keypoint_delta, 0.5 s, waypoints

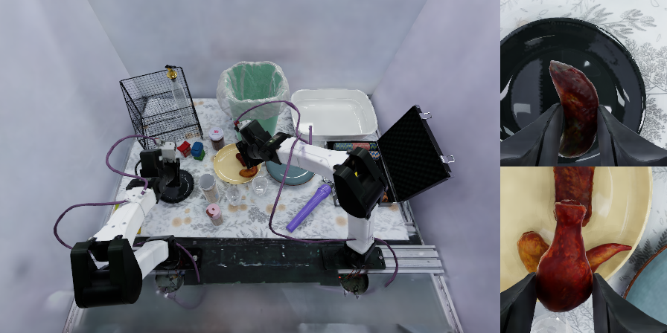R -12 751 464, -35 80 50, 84 2 55, 36. L -296 764 400, -1 73 68, 100 2 -1, 22. Camera 848, -2 87 50, 100 2 0

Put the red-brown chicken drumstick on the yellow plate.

R409506521523508507521508489 L501501500494500501503500500
